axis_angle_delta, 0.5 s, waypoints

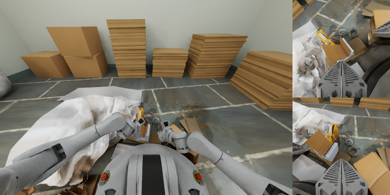R 451 -85 271, 59 17 -79, 28 -96 0, 0. L 454 97 276, 46 -8 -88, -63 -73 -26, 0. Base. Camera 45 25 976, 78 0 -63, 0 -100 0

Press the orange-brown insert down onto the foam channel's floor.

right position: -0.3 -0.3 0.0; rotation: -0.19 -0.81 0.56 0.6
left position: 0.3 -1.4 -1.1; rotation: 0.48 0.01 -0.88 18.3
base: 0.0 0.0 0.0
